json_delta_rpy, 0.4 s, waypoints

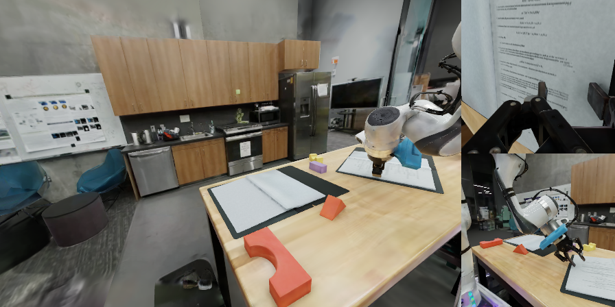R 331 -365 36, 9 -65 -75, -14 74 -66, 45. Camera 152 499 369, 81 -51 -30, -56 -82 -10

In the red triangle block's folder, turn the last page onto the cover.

{"arm": {"position": {"x": -1.7, "y": 1.1, "z": 6.0}, "rotation": {"roll": -0.8, "pitch": -1.5, "yaw": 0.0}, "grip": 0.53}}
